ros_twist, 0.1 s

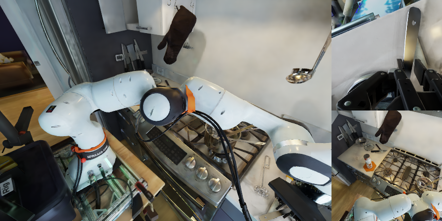R 352 -704 36, -2 1 -100, 48 87 0, 23. Camera -70 -517 630, 59 56 -59, 68 -73 -1

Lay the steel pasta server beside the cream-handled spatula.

twist: {linear: {x: -0.065, y: 0.006, z: 0.175}, angular: {x: -0.03, y: -0.07, z: -0.14}}
gripper: {position: 0.038}
